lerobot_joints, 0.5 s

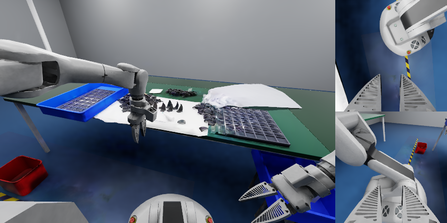R joints -140 -77 29 -100 34 21 76, -11 -252 71, -10 76 -64, 99 13 0, 56. L joints -12 34 111 -82 -9 20 -74, 328 176 92, 3 7 -100, -90 44 0, 50. Base. Camera -236 26 585, 86 0 -51, 0 -100 0
{"right_j1.pos": -139.6, "right_j2.pos": -76.7, "right_j3.pos": 29.2, "right_j4.pos": -100.3, "right_j5.pos": 33.6, "right_j6.pos": 20.9, "right_j7.pos": 76.3, "right_grip.pos": 47, "left_j1.pos": -11.8, "left_j2.pos": 34.0, "left_j3.pos": 111.1, "left_j4.pos": -81.6, "left_j5.pos": -9.3, "left_j6.pos": 19.7, "left_j7.pos": -73.9, "left_grip.pos": 42, "forward.pos": 0.0, "left.pos": 0.0, "turn_left.pos": 0.0}

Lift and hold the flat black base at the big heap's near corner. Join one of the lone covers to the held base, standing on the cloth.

{"right_j1.pos": -139.6, "right_j2.pos": -76.7, "right_j3.pos": 29.2, "right_j4.pos": -100.3, "right_j5.pos": 33.6, "right_j6.pos": 20.9, "right_j7.pos": 76.3, "right_grip.pos": 48, "left_j1.pos": -11.8, "left_j2.pos": 34.0, "left_j3.pos": 111.1, "left_j4.pos": -81.6, "left_j5.pos": -9.3, "left_j6.pos": 19.7, "left_j7.pos": -73.9, "left_grip.pos": 42, "forward.pos": 24.8, "left.pos": 0.0, "turn_left.pos": 0.2}
